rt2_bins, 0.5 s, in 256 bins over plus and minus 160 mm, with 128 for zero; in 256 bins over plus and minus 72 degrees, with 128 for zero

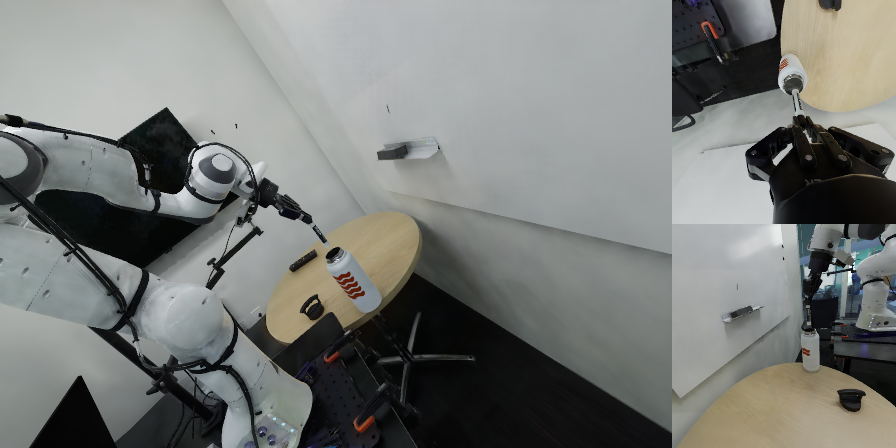R 319 304 369, 36 -9 -93, 25 97 0, 17. Camera 251 -608 654, 13 92 -36, 78 -32 -54

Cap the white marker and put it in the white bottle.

0 128 128 86 128 128 128 254
